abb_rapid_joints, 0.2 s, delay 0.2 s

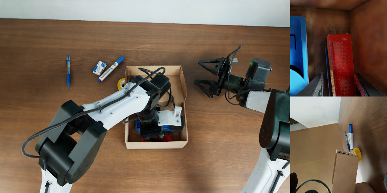R joints -13 129 67 26 -77 65, 473 -187 90, 40 91 -13, -21 -6 -98, 98. L joints -38 123 87 -58 26 48, 256 -46 36, -33 -32 -89, -93 -3 35, 34. Camera 58 6 811, 40 -1 -91, 3 -100 2
T_ROB_R: MoveAbsJ [-13.4,128.6,67.5,25.7,-76.7,64.6], vmax, fine, tool0;
T_ROB_R: g_MoveTo 97.9;
T_ROB_L: MoveAbsJ [-38.0,123.2,87.4,-57.9,26.4,48.5], vmax, fine, tool0;
T_ROB_L: g_MoveTo 33.7;

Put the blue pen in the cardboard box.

T_ROB_R: g_MoveTo 98.2;
T_ROB_L: MoveAbsJ [-39.3,112.4,94.2,-66.6,21.6,47.4], vmax, fine, tool0;
T_ROB_L: g_MoveTo 33.6;
